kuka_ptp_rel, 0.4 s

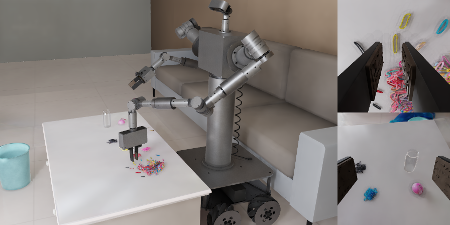R joints 61 -106 -68 -134 32 54 -9, 377 -437 292, 80 1 -60, -2 -100 -4, 78. L joints 31 112 -52 -40 -36 79 19, 509 83 41, 0 1 -100, -95 -31 0, 19. Camera 895 1678 897, -32 -88 -34, -94 34 0

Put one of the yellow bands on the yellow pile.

L: PTP_REL {A1 0.37, A2 0.42, A3 0.30, A4 0.94, A5 0.12, A6 -1.02, A7 0.05}
L: GRIP(18.0)
